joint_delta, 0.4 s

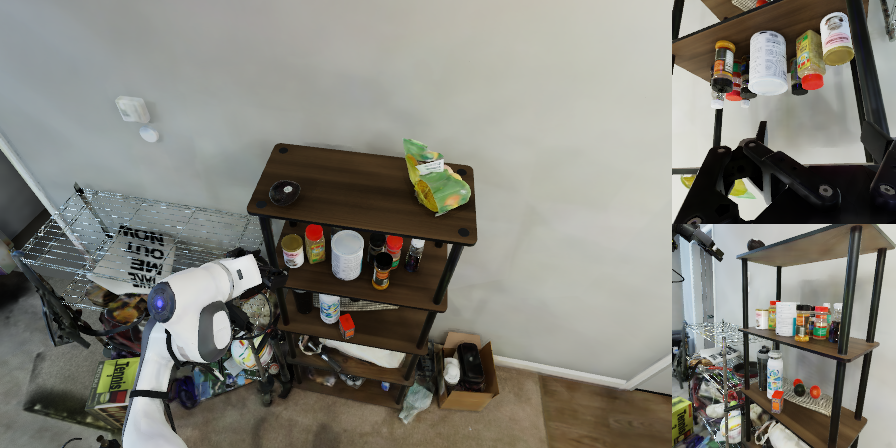R joints -36 -51 45 -117 11 128 33, 495 207 654, 75 -26 -60, 34 94 2, 88. Camera -20 -75 1469, 63 15 -76, 23 -97 0

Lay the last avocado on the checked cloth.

R305603632809453363545500
